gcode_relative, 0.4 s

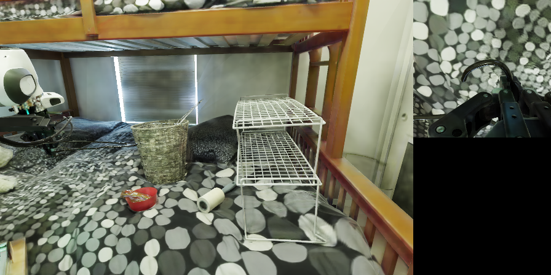R 422 -220 230, 22 -12 -97, 52 86 1, 8. Camera -481 -221 507, 76 -57 -30, -60 -80 -1

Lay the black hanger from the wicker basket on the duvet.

G91 G1 X0.8 Y0.6 Z-46.6 A0.4 B0.0 C0.6 S0.4
